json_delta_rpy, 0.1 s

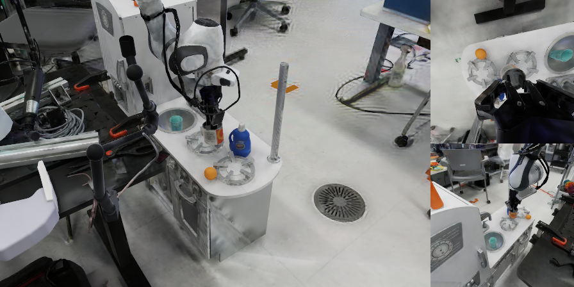R 608 -45 117, 2 -1 -100, 11 99 -1, 29. Camera 85 -890 865, 41 65 -64, 84 -54 0

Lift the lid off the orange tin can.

{"arm": {"position": {"x": 7.8, "y": 6.4, "z": -0.1}, "rotation": {"roll": -0.1, "pitch": 0.1, "yaw": -4.0}, "grip": 0.39}}
